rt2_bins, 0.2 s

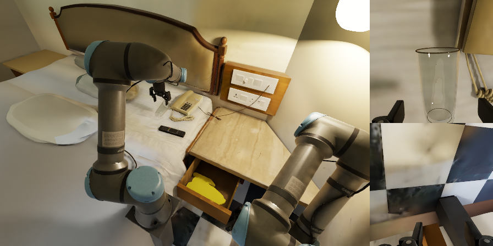R 197 -53 0, -37 52 -77, -93 -18 33, 54. L 582 598 324, 0 0 -100, 4 -100 0, 88. Camera -206 -9 1044, 65 35 -68, 47 -88 0

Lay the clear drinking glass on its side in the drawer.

0 128 128 128 128 128 128 100 128 128 125 128 128 128 0
